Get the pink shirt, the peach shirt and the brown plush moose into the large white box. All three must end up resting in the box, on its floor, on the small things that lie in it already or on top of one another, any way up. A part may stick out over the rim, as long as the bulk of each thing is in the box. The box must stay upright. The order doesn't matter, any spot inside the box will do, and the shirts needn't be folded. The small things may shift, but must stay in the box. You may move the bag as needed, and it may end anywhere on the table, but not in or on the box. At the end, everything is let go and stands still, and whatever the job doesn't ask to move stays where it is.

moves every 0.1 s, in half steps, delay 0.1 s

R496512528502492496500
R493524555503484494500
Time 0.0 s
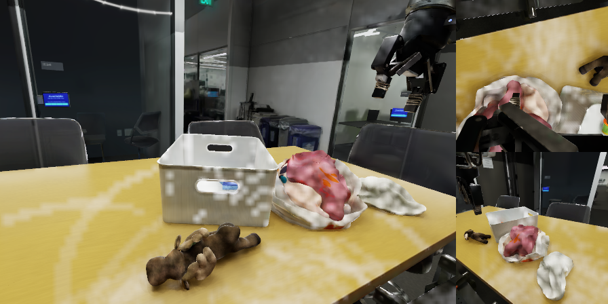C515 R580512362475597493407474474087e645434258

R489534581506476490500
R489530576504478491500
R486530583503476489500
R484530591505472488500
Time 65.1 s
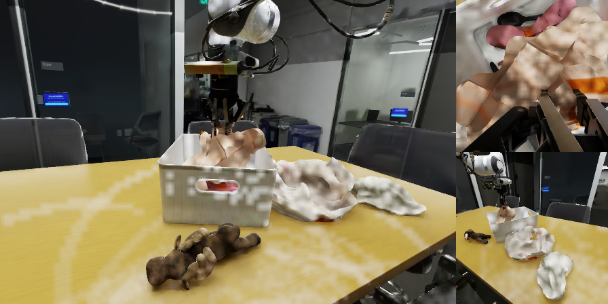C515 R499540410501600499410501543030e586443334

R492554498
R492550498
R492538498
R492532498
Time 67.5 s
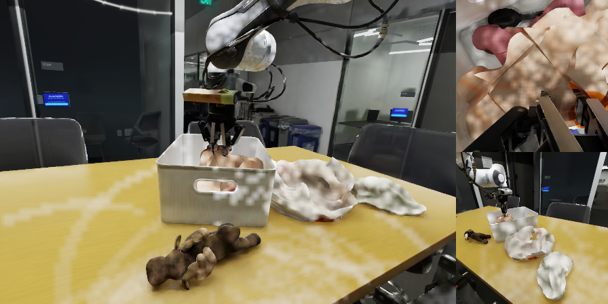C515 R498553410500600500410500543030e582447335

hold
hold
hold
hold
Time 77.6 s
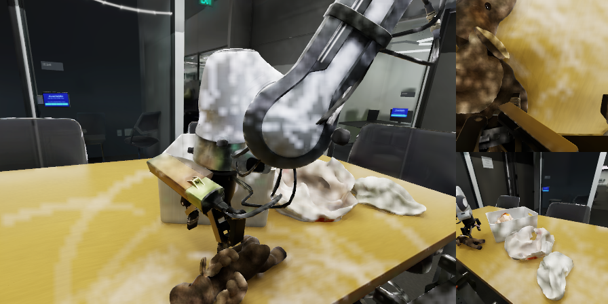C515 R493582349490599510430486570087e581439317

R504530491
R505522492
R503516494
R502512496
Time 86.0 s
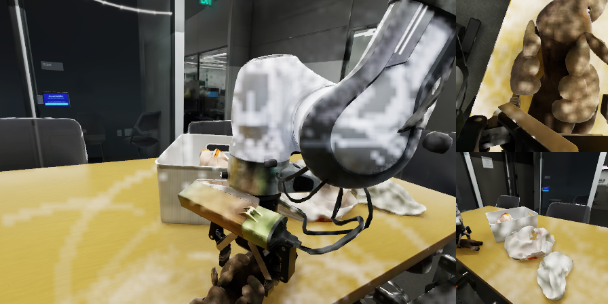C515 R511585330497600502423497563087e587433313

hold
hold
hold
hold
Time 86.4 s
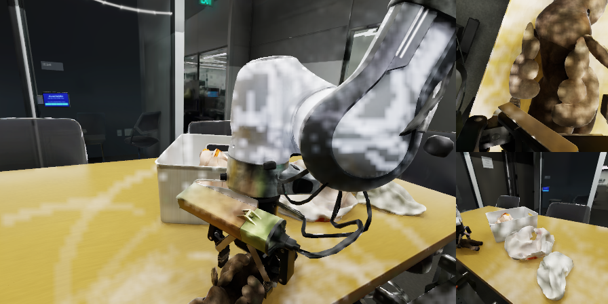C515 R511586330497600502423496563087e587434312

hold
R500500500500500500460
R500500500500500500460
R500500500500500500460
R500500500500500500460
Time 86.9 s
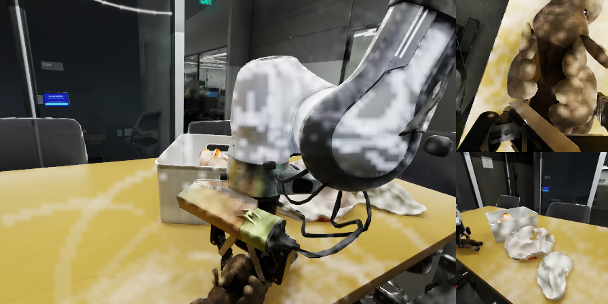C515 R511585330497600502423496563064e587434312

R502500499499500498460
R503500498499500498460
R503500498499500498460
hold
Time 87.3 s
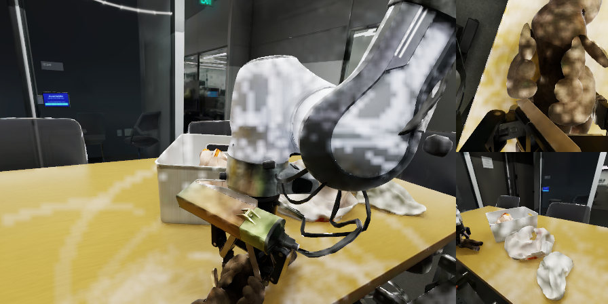C515 R511585330497600502423496563064e587433312

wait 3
R503468498
R502436499
R502390499
R501352497
R503328498
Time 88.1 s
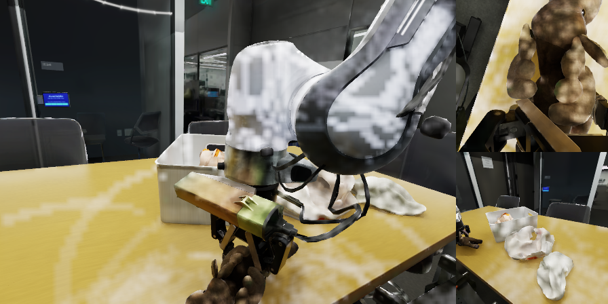C515 R510577330499600502423498564064e593430309

R508318498
R510320497
R511324496
R511376496
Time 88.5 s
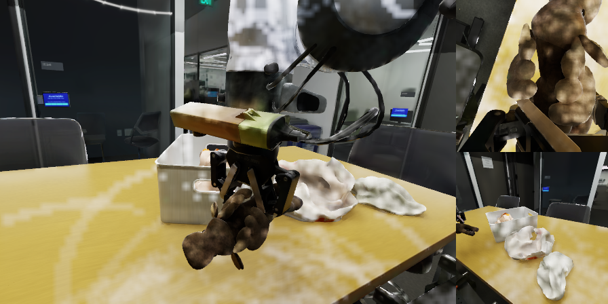C515 R510551330499600503423497564064e607424303

R509426495
R509472495
R507494496
R504500495
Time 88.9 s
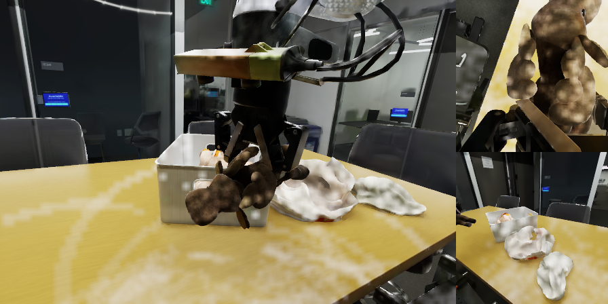C515 R510542330498600504423496564064e614423299

R504500495
R502500496
hold
hold
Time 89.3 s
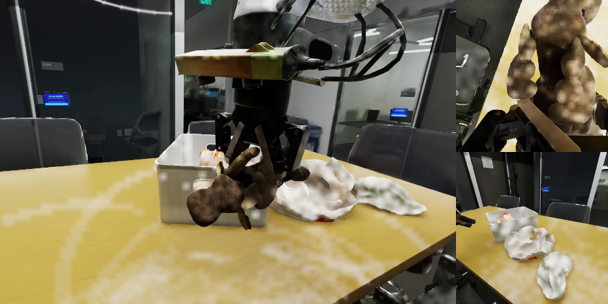C515 R511543330498600502423497563063e614423299

hold
hold
R501460509
R499422519501502502490
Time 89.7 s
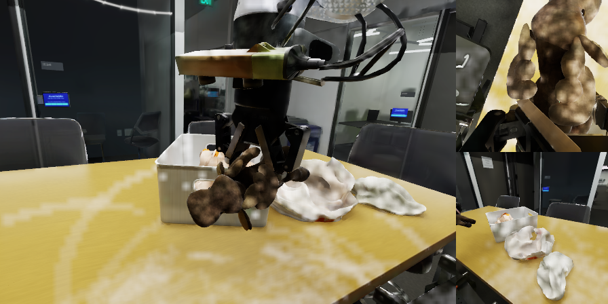C515 R511542330498600501423498563063e615423298

R493410544504512502490
R487412565505520504490
R487428580505526504490
R485456592504532502490
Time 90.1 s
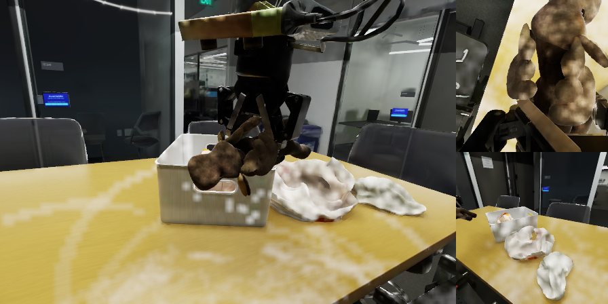C515 R510530337496600503427495568063e618422298

R483478601505534501490
R480492607504534500490
R480502584505526497490
R477506588505526497490
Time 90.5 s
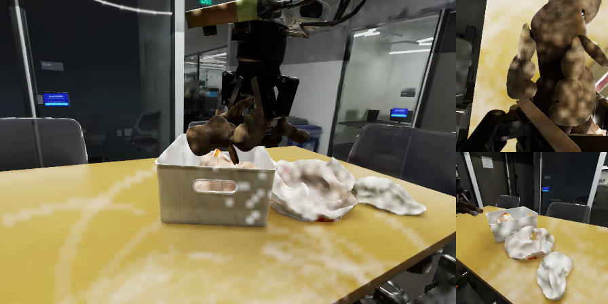C515 R509527349494600504437493578063e617422300

R476506593508528498490
R476504605509530499490
R477502588508524498490
R475504591509526499490
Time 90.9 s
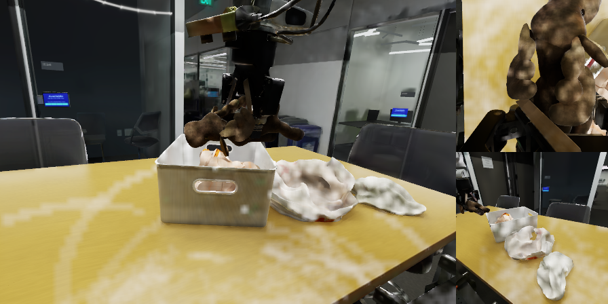C515 R508527360494600506447492584063e612423304

R473504597509528499490
R473504609509530499490
R475504591509524499490
R475506596509526499490
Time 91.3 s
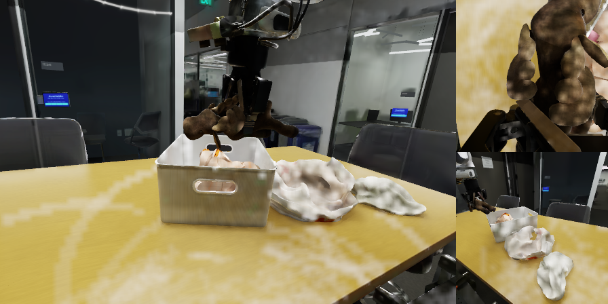C515 R507527371494600508457491590063e608425308

R473506600509528499490
R472504610509530499490
R475504591509524499490
R475506596509526499490
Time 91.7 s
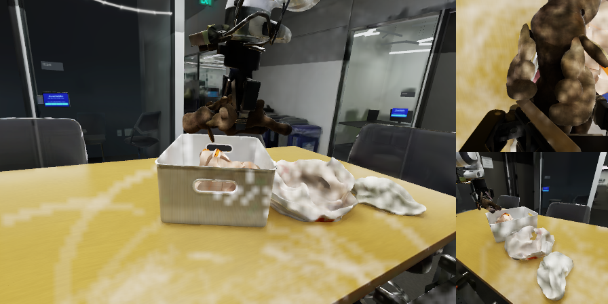C515 R505527383494599509468489594063e604427313

R477506599510528497490
R474504610511530498490
R479506591510524497490
R480506596508526498490
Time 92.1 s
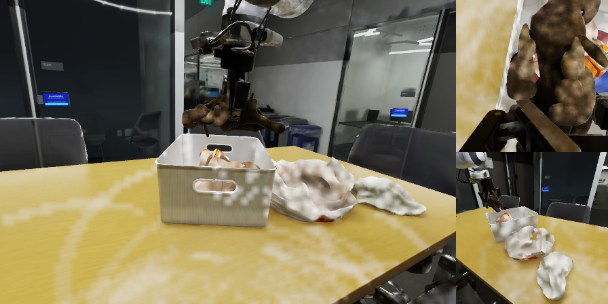C515 R503527393494599512479487597063e600429317

R479506598508528498490
R477504611510532497490
R480506593509526495490
R480506596509526495490
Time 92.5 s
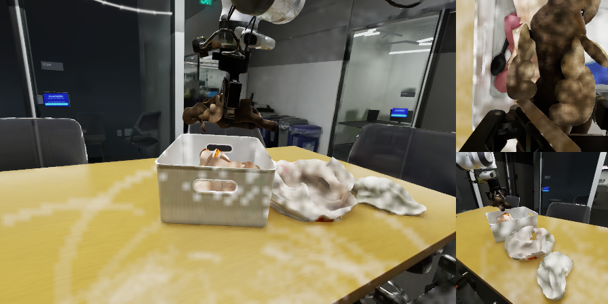C515 R501527406494599514492486599063e595433323

R477508599510528497490
R477506611510530497490
R480506593510524497490
R481506597509518495490
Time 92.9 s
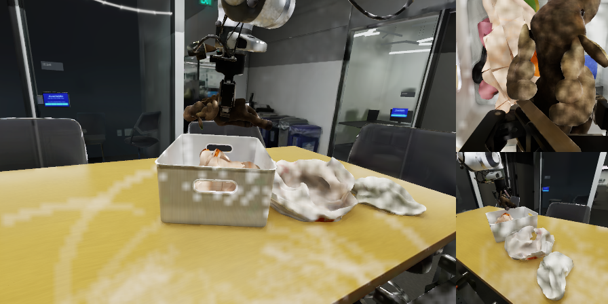C515 R500527417495599516503484599063e591437329

R478506601507514496490
R476504609507512496490
R478506592507510496490
R476512593506506494490
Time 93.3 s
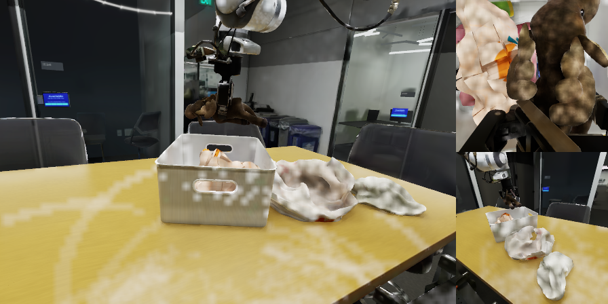C515 R499526429496598517509483598063e586444335

R473518597504504495490
R470520606504502495490
R473520588
R473546572
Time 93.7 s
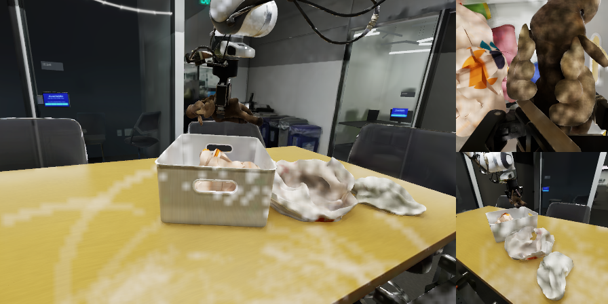C515 R498528441498598517510483598063e582452342

R474570555
R475586547
R478598538
R479600531507500500490
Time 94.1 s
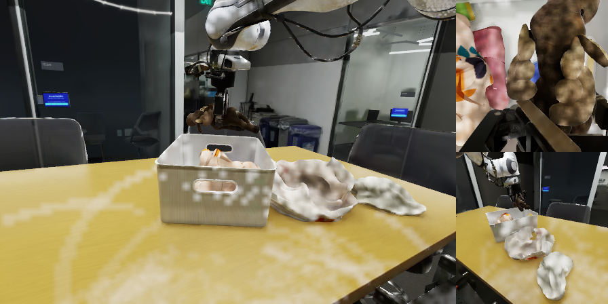C515 R497537445499599516510484598063e579460347

R480602526507500500490
R482576517507500500490
R487576513507500500490
R488580512507500500490
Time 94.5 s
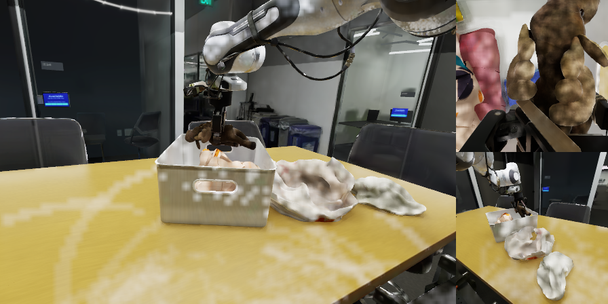C515 R495551448499599516510484598063e577466350

R490590511507500500490
R491576508507500500490
R491572508507500500490
R491564508507502500490
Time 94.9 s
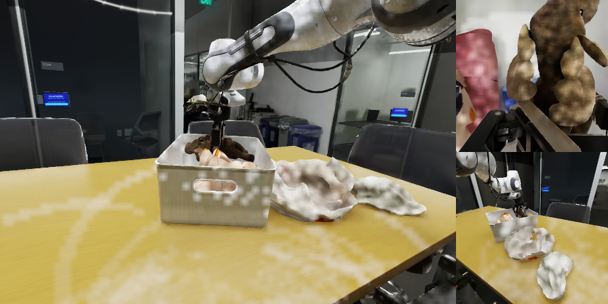C515 R495563448498599516509484598063e575470351

R491558508507502500490
R491554508507502500490
R491542508507502500490
R490536506507502500490
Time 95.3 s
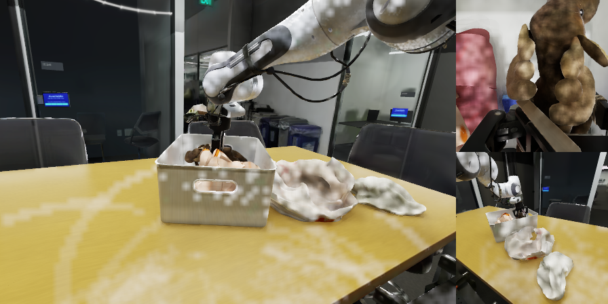C515 R496570448498599516509484598063e575473352

R490530506506502499490
R490528506506502499490
R491530508507502500490
R489530509507502500490
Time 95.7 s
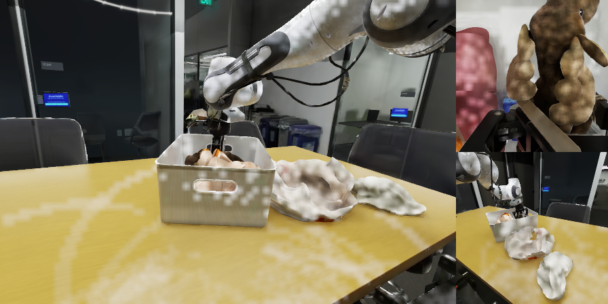C515 R496572448498599516509484598063e574474352

R489530509509502499490
R489528509509502499490
R489520509509502499490
R490514506507502500490
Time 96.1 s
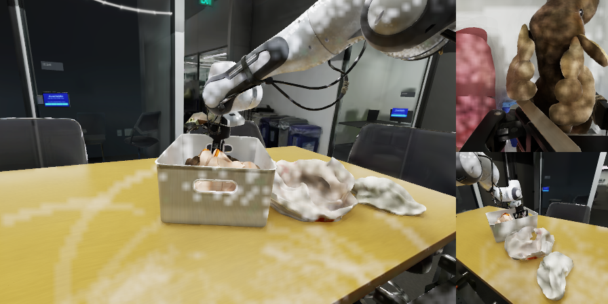C515 R496575448498599516509484598063e574475353

R490510506506502499490
R490508506506502499490
R490508506508502498490
R490508506506502499490
R490508503
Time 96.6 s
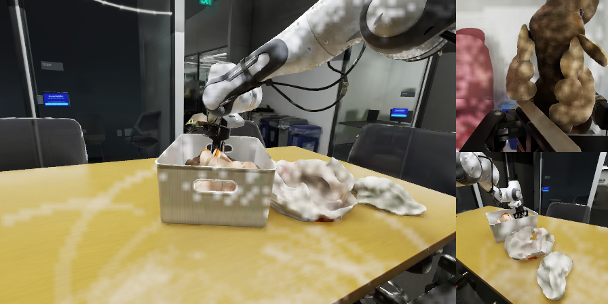C515 R495576448498598518510483598063e573476352

R493504504
R496500505
R499498505
R500498504
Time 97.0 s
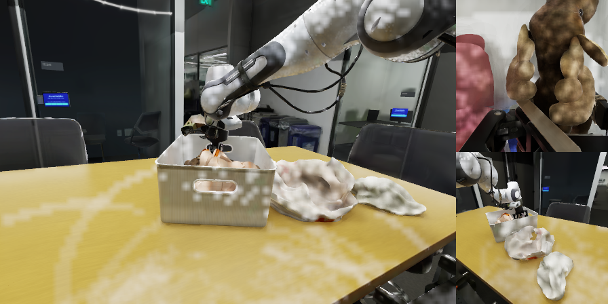C515 R494577449499598519510481598063e572477352

hold
hold
hold
hold
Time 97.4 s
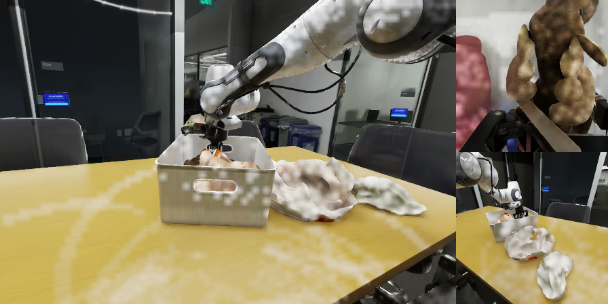C515 R494577449498598519510481598063e572477352

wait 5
R503500498500498500524
R503500498500498500524
R502500496500498500524
R501500497500498500517
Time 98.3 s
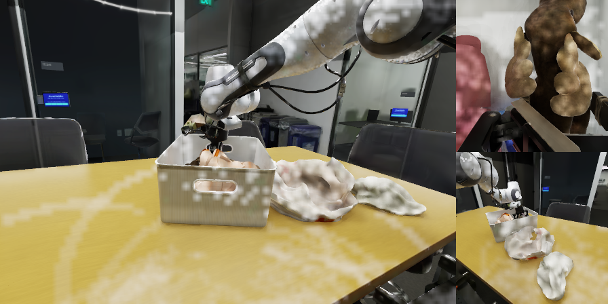C515 R494577449498598519510481598079e572477352

R501500497500498500507
hold
hold
hold
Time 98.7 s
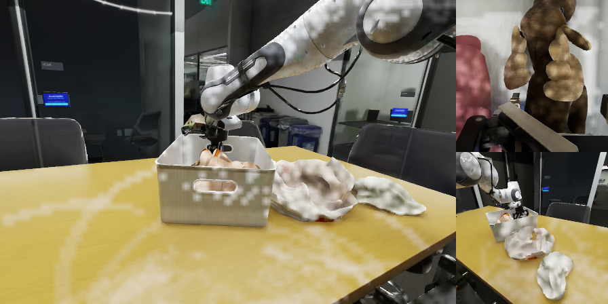C515 R494577449498598519510481598087e572477352

hold
hold
hold
hold
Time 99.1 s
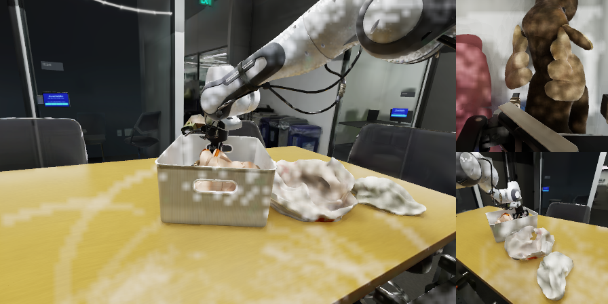C515 R494577449498598519510481598087e573476352

R501474495
R502450492
R504414484
R506388475
R510372466
R515364459
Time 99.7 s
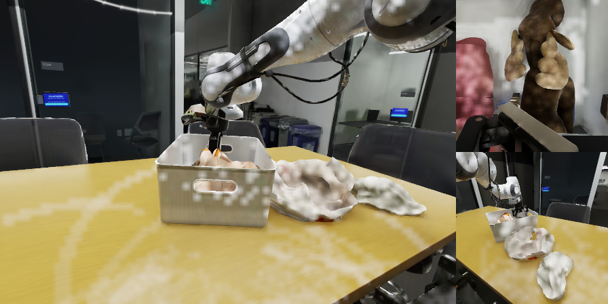C515 R493564448496598520510480598087e574470350

R517364453
R520366451
R523370452
R525372453
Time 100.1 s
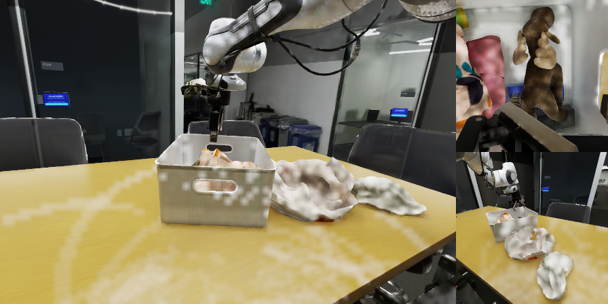C515 R493545444496598520509481598087e577460345

R527374456
R529374455499502494500
R525412467500502496500
R520452479
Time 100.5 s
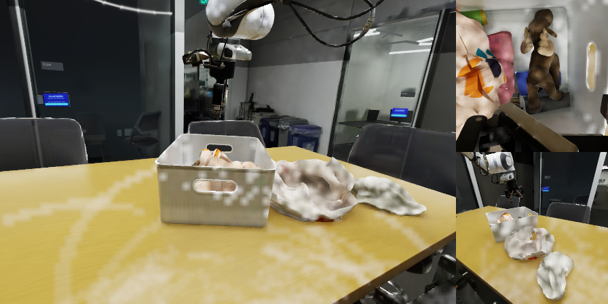C515 R495524438496598519509481598087e582451340

R517486490500502496500
R514506496499504494500
R511508498499504494500
R510504501501504495500
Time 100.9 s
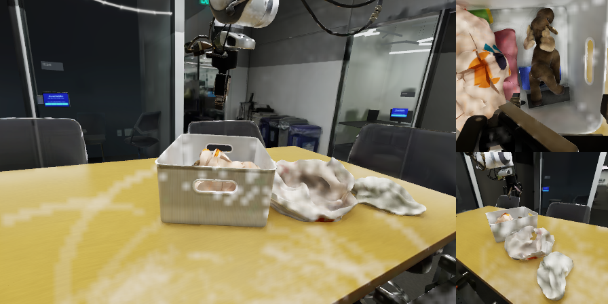C515 R497522436496598519509482598087e583448338

R504500502
hold
hold
hold
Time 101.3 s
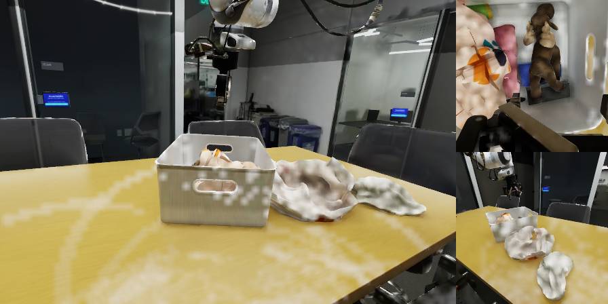C515 R498522436498598519509481598087e583448338

hold
R500500504
R499500503
hold
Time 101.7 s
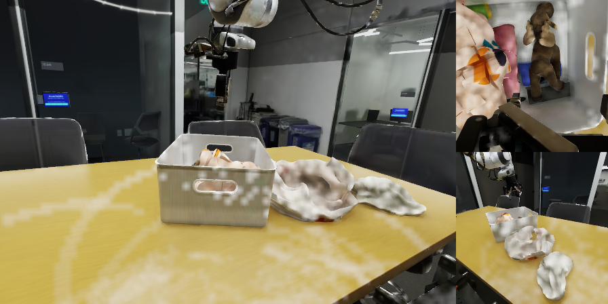C515 R498522436499598520510481598087e582448337

hold
hold
hold
hold
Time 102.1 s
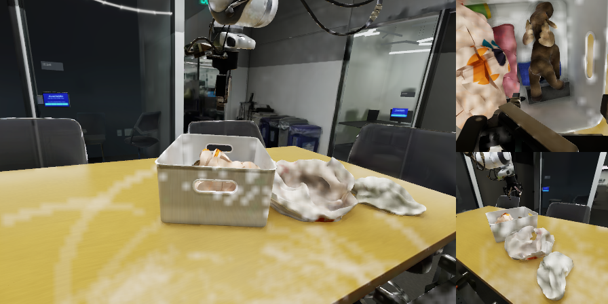C515 R498522436499598520510481598087e582448337

hold
hold
hold
hold
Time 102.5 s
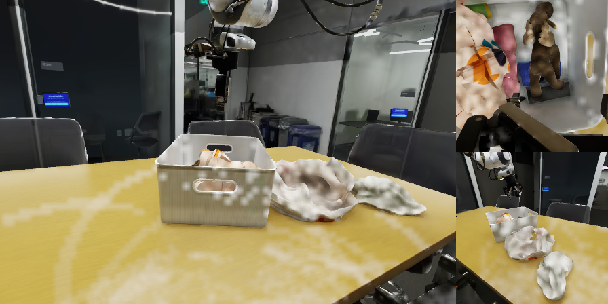C515 R498522436499598520510481598087e582448337

hold
hold
hold
hold
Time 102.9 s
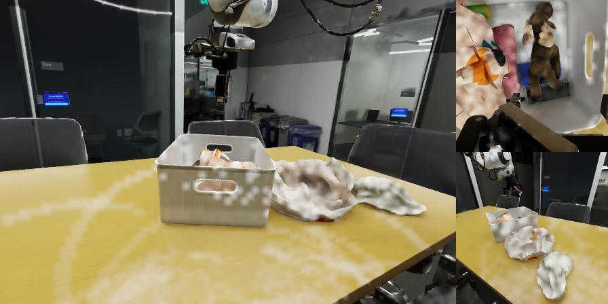C515 R498522436499598520510481598087e582448337

done
